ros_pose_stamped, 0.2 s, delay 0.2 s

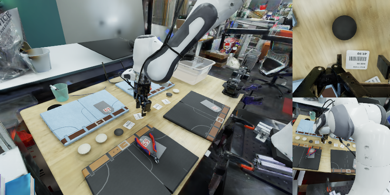R 601 152 33, -1 1 -100, -86 51 1, 61. Camera 308 608 481, 42 -71 -56, -83 -55 7
pose: {position: {x: 0.6008, y: 0.1518, z: 0.0331}, orientation: {x: -0.497, y: 0.868, z: 0.008, w: 0.000}}
gripper: {position: 0.0615}

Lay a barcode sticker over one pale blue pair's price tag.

pose: {position: {x: 0.6063, y: 0.1578, z: 0.0111}, orientation: {x: -0.486, y: 0.874, z: 0.004, w: 0.002}}
gripper: {position: 0.0607}
